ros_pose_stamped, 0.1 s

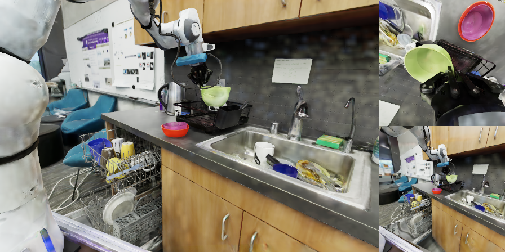R 744 -158 228, 25 -17 -95, 14 98 -14, 9. Camera -163 -405 296, 91 31 -27, 33 -94 3
pose: {position: {x: 0.7440, y: -0.1578, z: 0.2276}, orientation: {x: 0.062, y: 0.986, z: -0.079, w: 0.131}}
gripper: {position: 0.0085}

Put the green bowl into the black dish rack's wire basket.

pose: {position: {x: 0.7873, y: -0.1290, z: 0.2214}, orientation: {x: 0.047, y: 0.986, z: -0.089, w: 0.136}}
gripper: {position: 0.0000}
